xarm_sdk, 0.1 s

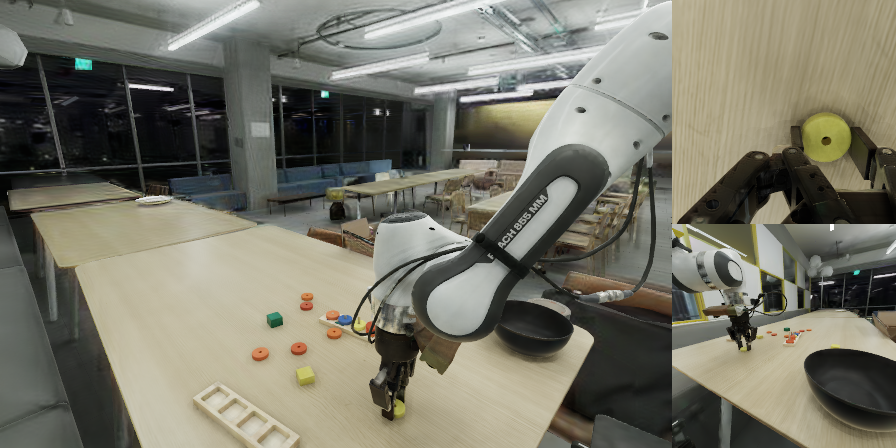R 467 154 13, 0 0 -100, -15 99 0, 37. Camera 198 565 471, 68 -69 -25, -71 -70 -1
arm.set_servo_cartesian([466.9, 153.7, 13.2, -179.8, -0.3, -171.4])
arm.set_gripper_position(371)

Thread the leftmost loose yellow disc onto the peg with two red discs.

arm.set_servo_cartesian([468.1, 152.4, 27.1, -179.8, -0.3, -171.4])
arm.set_gripper_position(4)
